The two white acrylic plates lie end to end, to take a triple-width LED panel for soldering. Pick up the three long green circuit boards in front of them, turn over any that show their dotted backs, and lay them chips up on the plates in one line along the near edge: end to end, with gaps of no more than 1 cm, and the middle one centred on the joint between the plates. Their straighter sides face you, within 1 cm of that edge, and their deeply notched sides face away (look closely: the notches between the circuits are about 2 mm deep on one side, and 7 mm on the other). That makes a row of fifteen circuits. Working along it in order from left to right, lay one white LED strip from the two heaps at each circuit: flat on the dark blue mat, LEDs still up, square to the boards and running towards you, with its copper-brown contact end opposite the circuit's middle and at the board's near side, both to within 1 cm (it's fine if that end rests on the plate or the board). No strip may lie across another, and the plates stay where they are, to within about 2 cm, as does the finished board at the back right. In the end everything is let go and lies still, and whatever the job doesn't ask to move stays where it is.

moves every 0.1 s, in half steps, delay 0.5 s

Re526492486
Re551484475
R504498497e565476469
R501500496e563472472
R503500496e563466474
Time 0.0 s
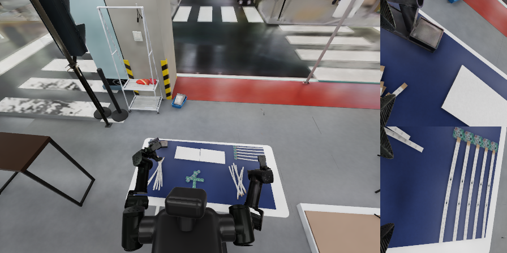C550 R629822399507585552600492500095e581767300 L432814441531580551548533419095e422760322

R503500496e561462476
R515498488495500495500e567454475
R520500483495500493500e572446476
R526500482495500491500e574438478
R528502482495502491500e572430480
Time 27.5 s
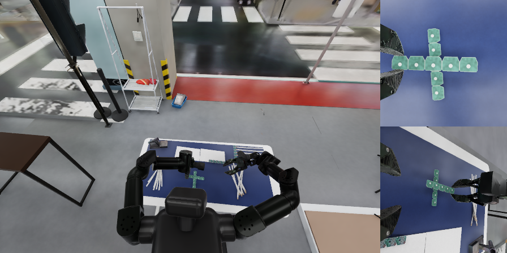C550 R558791387421561499499500600049e617706317 L492818387501600500484500401023e430714352

R390452480499498551500 L496452488490490427490
R392454480499498551500 L494454489490490427490
R390454480500498546500 L492458489490488427490
R388460480498498543500 L491460491491488429490
R395470486498498529500 L492462489493490428490
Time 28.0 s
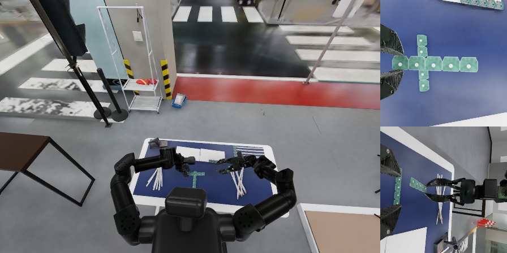C550 R540780385406534500499498600046e615711319 L494805386541591495487500401023e406716344

R402482489498498514500 L494462489495490428490
R430486493501498506500 L494468489493490434490
R451492494 L499472490494492438490
R478498499 L501480494498494454490
R492498497 L503492496498494470490
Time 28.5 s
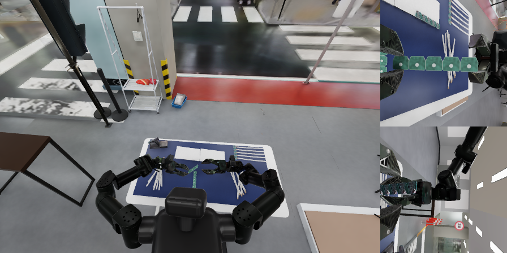C550 R516769382400496499499497600046e608723326 L495791383586550495493501400023e386727326

L502492500498496486490
hold
L501498504
L499498504
L499498504
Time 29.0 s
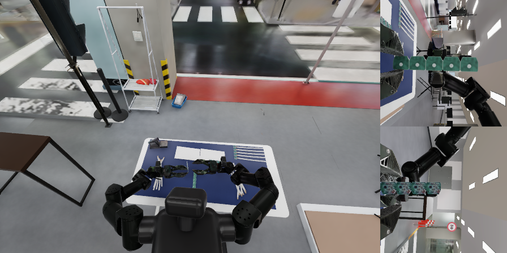C550 R500766381401489499499497600046e602726330 L494781381600496500500500400023e392745318

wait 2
R481498496498500498490
R464496491496500499490
R460494489498498500492
R467498492
R481500496500500500477
R492500497500500500478
R498502498500498500483
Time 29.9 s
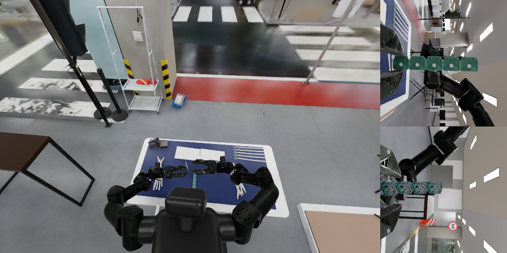C550 R497766381400490499499498600042e602726331 L494780380599490501501499400023e394748317

R500502498500498500492
R500502498500500498492
R500502498500500498492
hold
hold
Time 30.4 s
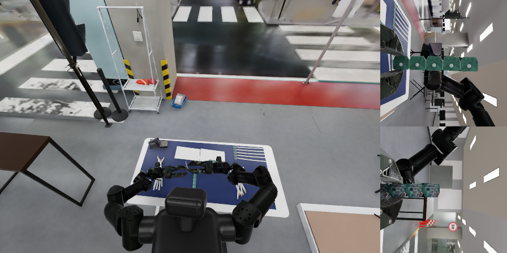C550 R492765380401490499499499600024e601726332 L494780381599490501501499400023e394748317

hold
hold
L502500500500500500522
L502500500500500500522
L500500500500500500519
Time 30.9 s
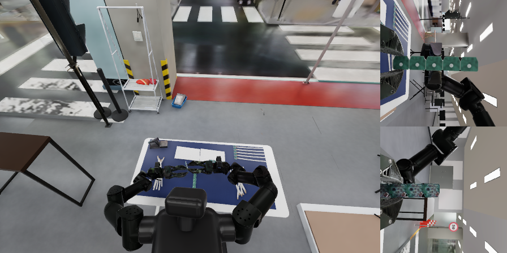C550 R492765380400491499499499600024e601725332 L494780381599490501501500400023e394748317

R498496502 L500500498500500500508
R498496502
hold
hold
hold
R515506508499500496490 L482504500
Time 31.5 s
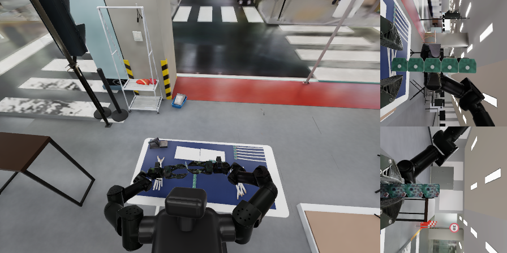C550 R492765379400491498498499600024e601725332 L494780381599490502502500400042e394748317

R528514512501502492490 L464504499
R538538543502506469490 L426512502499500506500
R538562562503508449490 L400516503499500510500
R539564582506510437490 L381528514500498542506
R535572582505508431490 L378536520499498571506
R536570586505508429490 L380522526505500582505
R532570587503510429490 L396520522503502584500
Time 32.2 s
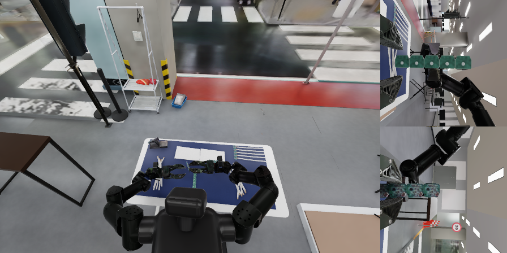C550 R495768381400497499499499600024e602723332 L489780380600490501501500400044e391745316

R531570585501510427490 L429510515502502562500
R531574585501510427490 L456498516503500540500
R530572587501510429490 L480504503500500518500
R531576585497512428490 L496498503
R524576572496510440490
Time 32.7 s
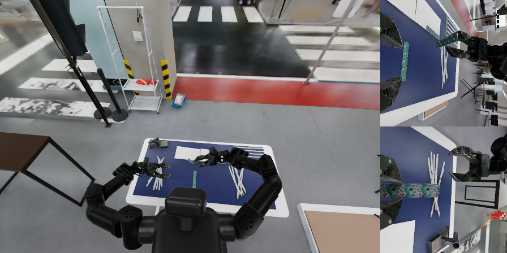C550 R505789401416554508507496600024e599706338 L460790383591541501502498400049e376728311

R513576555498508454490
R515570524499504474490
R503554506499500492490
R506530499
R504512497
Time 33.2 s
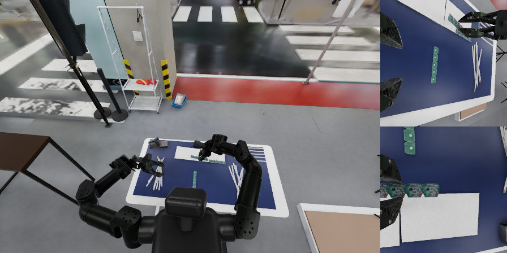C550 R515808423466593513514491599024e572698353 L452791385579562501502500400049e373718310

hold
hold
R500514498
R498528498500498502490
R499534496
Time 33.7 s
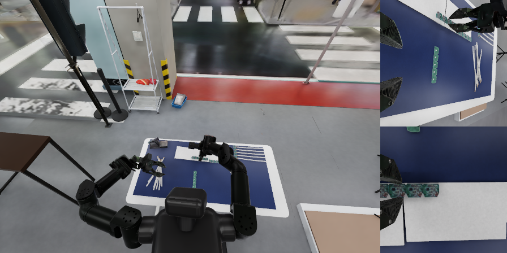C550 R516820428482598512515490598024e555708355 L452791385579562501502499400049e373718310

R501530496
R500516498
R500506498
hold
hold
hold
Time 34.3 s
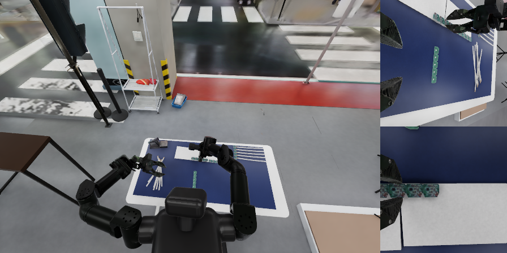C550 R516825428481597513514490598024e555711355 L452791385579562501502499400049e373718310

R504500497
R504498497
R506498497
R506500501
R506502501
R504502501
R504502499
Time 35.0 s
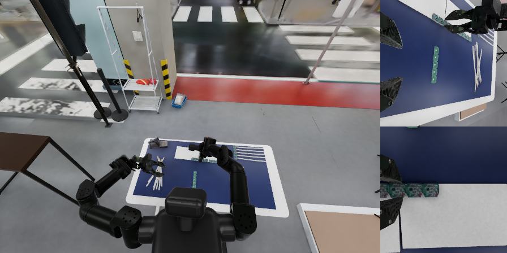C550 R516826428481597513514490599024e554712355 L452791385579562501502499400049e373718310

Re508510499
Re508510499
hold
hold
hold
R498500498500500500514
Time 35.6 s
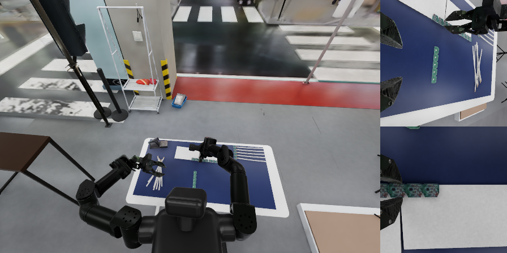C550 R517826427481597512514490599024e555712355 L452791385579562501502499400049e373718310

R500500500500500500511
R502480502500500500509
R504460501
R490448473497536496522
R480452440495570493522
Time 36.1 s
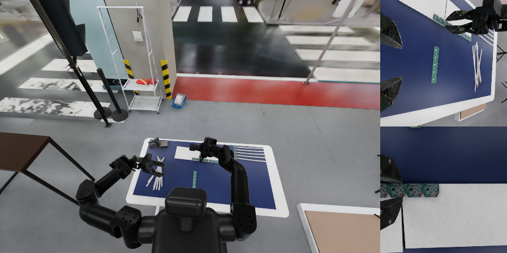C550 R517826428481597513514490598024e556713355 L452791385579562501502499400049e373718310

R457466407489586493517e502504500
R458480399485598496507e503546496
R455500385482606500500
R463506374478618501500e555584477
R468512363474626501500e582590465
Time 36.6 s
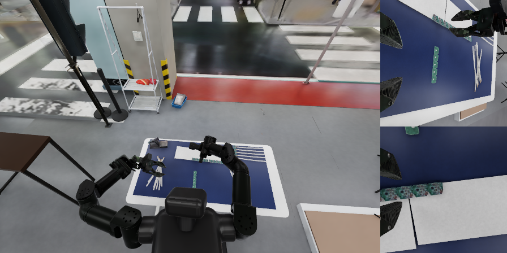C550 R519821425485598514525490596037e558708355 L452791385579562501502499400049e373718310

R474514348470634502500e597592455
R493516358467616498500e587578456
R507518372467586498500e566556463
R503510431482536500500
R498500484496506501500
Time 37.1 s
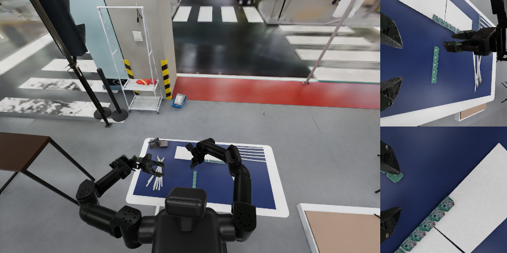C550 R510817407496599515581494558054e560713354 L452791385579562501502499400049e373718310

R499496504
R501498504
R500498502
R498496502
R498498502
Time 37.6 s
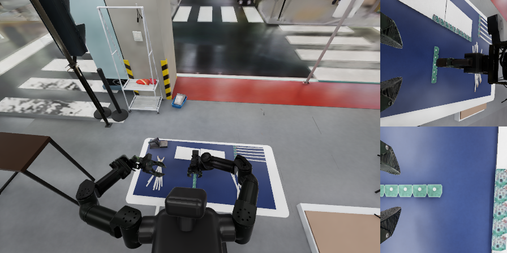C550 R506821384500600499600500491054e575727347 L452791385579562501502499400049e373718310

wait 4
R502518498500502500480
R501538494500502500480
R505546489500500500484
R505540491500500500493
R504524497
R501512496
R501506496500500498495
R501504496500500498495
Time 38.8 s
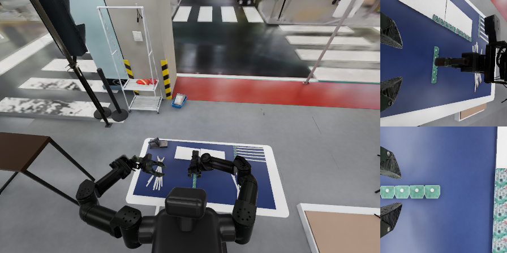C550 R505823385500600500600500490041e574728347 L452791385579562501502499400049e373718310

R501504496498498500481e499492504
R501504496498498500483e499492504
R502502500500500498487
R502504498500500500492
R502502498500500500492
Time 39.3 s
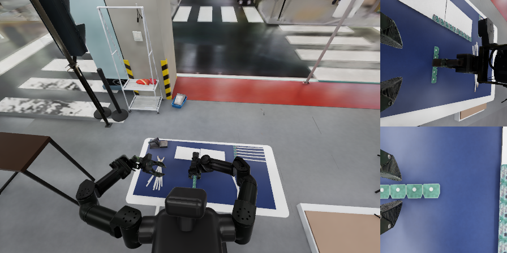C550 R505828384500600500599500490033e574730346 L452791385579562501502499400049e373718310

R502502498500500500492
R502484498
R502464498
R501450504
R497448508
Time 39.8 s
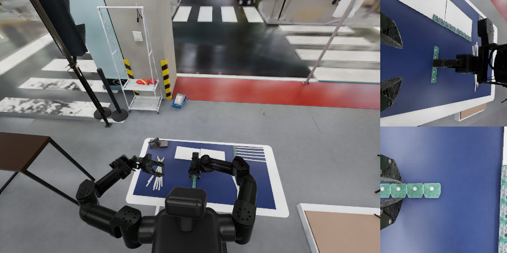C550 R505828384500600500600500490024e573729347 L452791385579562501502499400049e373718310

R497468506
R497484506
R501494504
R501494504
R501494504
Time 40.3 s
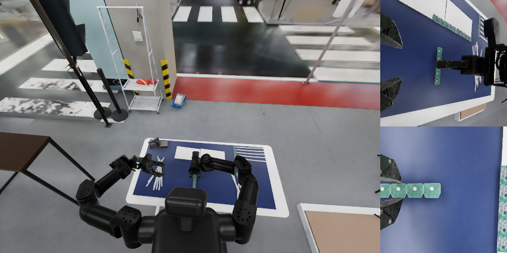C550 R506823383501600500600499491024e575727347 L452791385579562501502499400049e373718310

R499494504
R499494504
R500496502
hold
hold
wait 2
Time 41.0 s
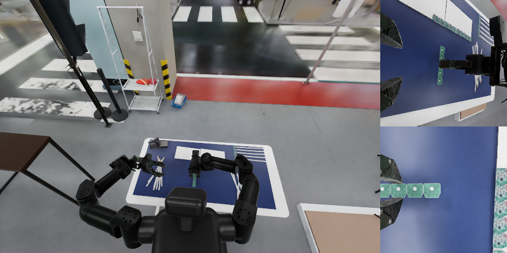C550 R506820384500600500600500490024e576725347 L452791385579562501502499400049e373719310

R498482500504496499490 L516502496500500488495
R498464500508492499490 L533504494501500476495
R496454503524472501490 L560518484498500454500
R497454504541458503490 L582524477498500438500
R494458497547448506490e556464485 L599538471495500432500
R493462493550444510490e563468476 L611536471495500432500
R497462494550444514490 L608528480496500454500
R499466490547444518490 L597522487497500478500
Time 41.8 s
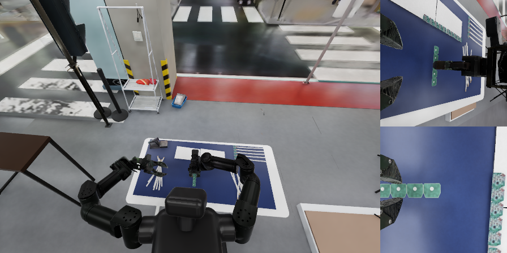C550 R505815384500600506600500496024e579723347 L458790385587550502501502400046e375723311

R499466490543444523490 L567502501499498492500
R501466490542446527490 L546500500
R503468490538446531490 L520500497
R502472488533446536490 L510498497
R505472489529448539490
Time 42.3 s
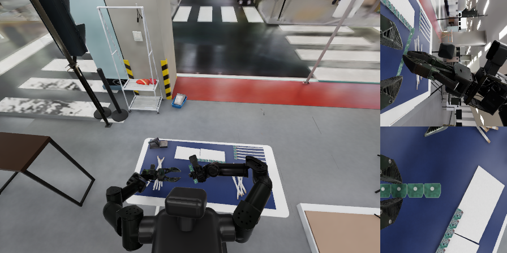C550 R502803385478587544590501543023e594717340 L483795380600503501501500400045e393747316

R509478491525450539490
R509480493520448542490
R507482495516448544490
R504484497512452543490
R497486496507456541490
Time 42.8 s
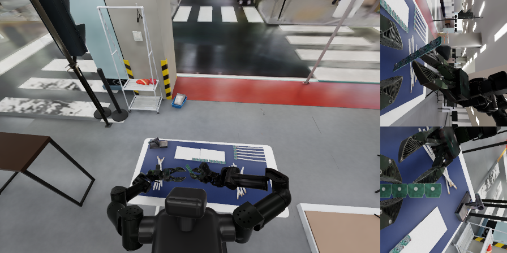C550 R498791383430554547556501583023e612716322 L491795381600500502502499400045e397750318

R498492500504470530490
R496500503500480518490
R498500500499490508490
hold
hold
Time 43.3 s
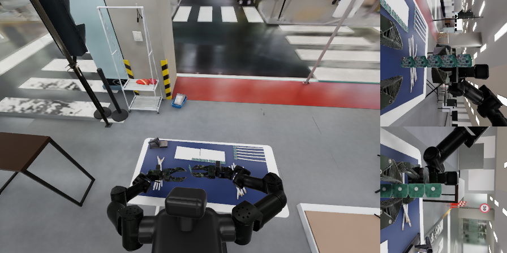C550 R499781381401512511511500599024e609726322 L491795381600500502502499400045e397750318

hold
hold
hold
hold
hold
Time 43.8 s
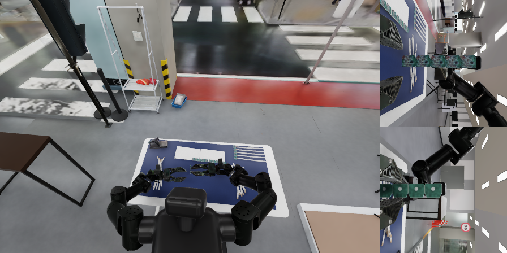C550 R498780381400500499499500600024e601734327 L491795381600500502502499400045e397750318

L517498504502500500491
L536494509502500502491
L543494506502502502492
L536494501
L520498497500500498477
L510498497500500498478
L504500497500500500483
L502500500500500500492
L502500500500500500492
L502500500500500500492
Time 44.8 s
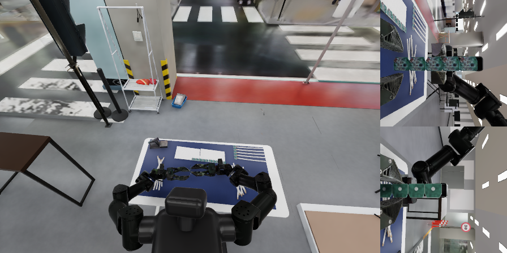C550 R498780381400500499499500600024e601734327 L498794382600502502502501400034e399750320

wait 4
R500500498500500500522
R500500498500500500522
R500500500500500500518
R503502504500500500508
R503502504
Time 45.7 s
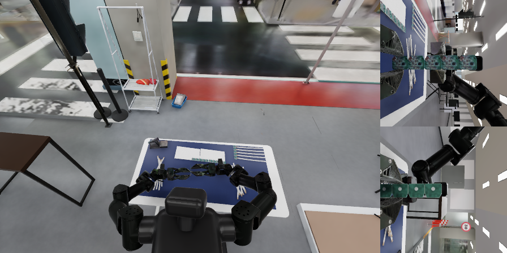C550 R498780381400500499499500600024e601734327 L498794382600501502502501400023e399750320

R503500504
hold
hold
R518500502 L483502506501502506490
R536500501 L467504512502502512490
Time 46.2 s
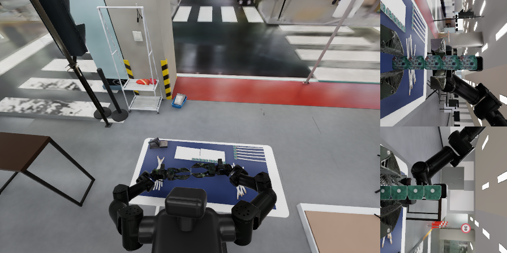C550 R498780380400500498498500600044e601734327 L499794382600501502502501400023e399750320

R571504503499500496500 L456514546504502534490
R595504500501496494500 L454524567507504554490
R611518485503480477540 L451514591515504567490
R613530471505464461540 L450516597516504573490
R613538469513450448540 L453514599516502573490
R611546467520442441525 L456514599517502570490
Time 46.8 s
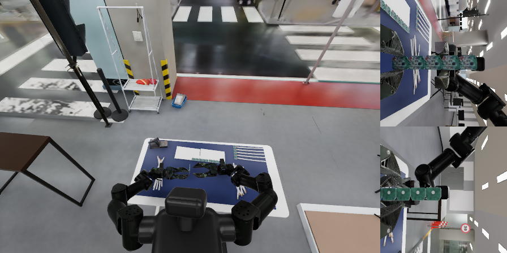C550 R503780380400500497497500600044e602733326 L495797383600509500500500400023e397747321

R611548481529436442514 L460516594517502570490
R614550493535434443506 L460518594518502572490
R613550513543436446500 L458520594518500572490
R614548525548434451500 L458520596520498572490
R610548540551436459500 L462530582518498562490
